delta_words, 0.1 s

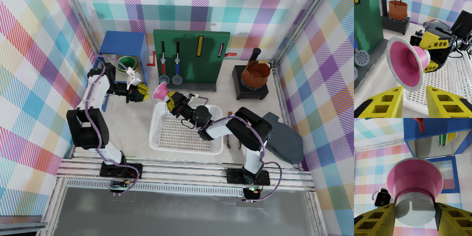R -36 739 488, -77 -15 62, -20 98 -2, 46. L -134 707 494, 92 38 9, 17 -17 -97, 26. Camera 944, 0 89 46, 100 0 0

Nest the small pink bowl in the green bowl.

R down 1 away 1 tipaway 0 close 46 L right 21 down 4 near 1 tipaway 1 ccw 1 open 1
